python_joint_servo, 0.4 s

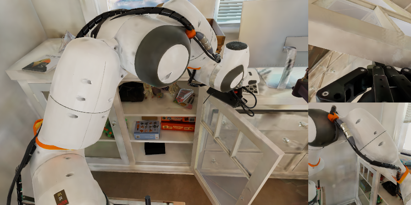R joints -51 32 5 -104 -5 151 2, 498 -513 251, 17 -18 -97, 71 71 0, 0. Camera -186 -253 853, 76 12 -64, 10 -99 -7
arm.servo_j([-0.885, 0.552, 0.090, -1.820, -0.085, 2.632, 0.026])
arm.gripper.move(0.000)

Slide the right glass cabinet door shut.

arm.servo_j([-0.867, 0.337, 0.115, -2.189, -0.094, 2.799, 0.050])
